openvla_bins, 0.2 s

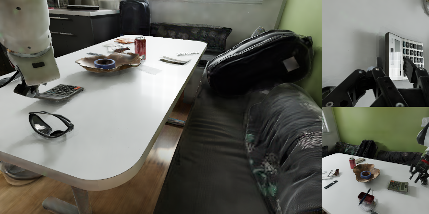R -356 -58 546, -42 38 83, 21 -85 49, 39. Camera 322, 4 -86 -51

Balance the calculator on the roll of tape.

129 128 128 128 128 128 112
